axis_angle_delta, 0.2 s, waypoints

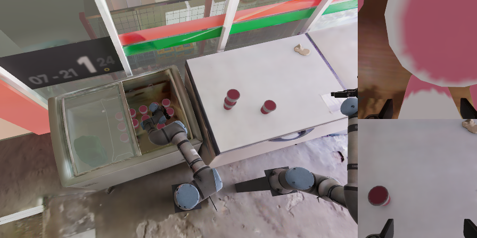R 378 -554 971, 50 3 -86, 4 -100 -2, 87. L 800 340 61, 14 -40 -90, 95 33 0, 87. Camera 3 350 1839, 38 -6 -92, -15 -99 0

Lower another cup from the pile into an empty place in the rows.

right position: 0.0 0.0 0.0; gripper: 8.7
left position: -1.1 2.0 5.1; rotation: 0.29 -0.78 -0.56 0.3; gripper: 8.8
